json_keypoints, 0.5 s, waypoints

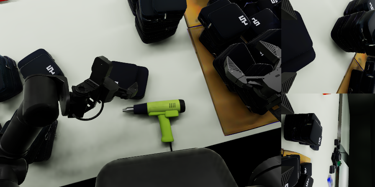R 374 -324 282, 92 29 -26, 31 -95 1, 108. L 394 34 121, 49 -47 -73, -70 -72 0, 108. Camera 155 8 777, 23 -3 -97, -14 -99 0
{"right": {"points": [263.4, -359.4, 313.0, 354.1, -263.4, 281.0, 393.3, -385.0, 282.3]}, "left": {"points": [334.7, 90.0, 208.6, 349.2, -12.4, 120.3, 438.0, 79.5, 120.9]}}

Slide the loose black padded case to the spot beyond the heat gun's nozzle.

{"right": {"points": [263.8, -358.5, 314.4, 354.8, -262.5, 283.1, 393.9, -384.2, 284.3]}, "left": {"points": [414.5, -8.7, 160.1, 412.2, -95.9, 58.1, 501.6, -15.5, 58.3]}}
